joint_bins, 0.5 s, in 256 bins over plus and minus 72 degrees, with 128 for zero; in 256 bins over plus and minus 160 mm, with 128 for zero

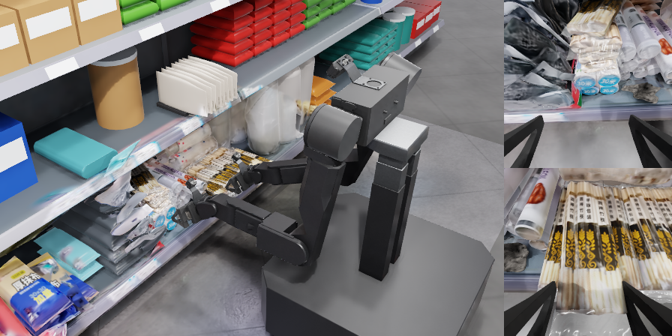R joints -17 -7 22 -57 -6 -22 23, 640 -52 90, 79 1 -62, 1 -100 0, 74. L joints 5 -8 0 85 1 -1 -33, 605 266 168, 84 6 -54, 0 -99 -13, 99. Torso joints 272. Base. Camera -411 1288 1325, 48 -67 -56, -81 -58 0

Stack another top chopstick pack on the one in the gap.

128 128 128 128 128 128 128 67 128 128 128 128 128 128 128 253 128 128 128 128
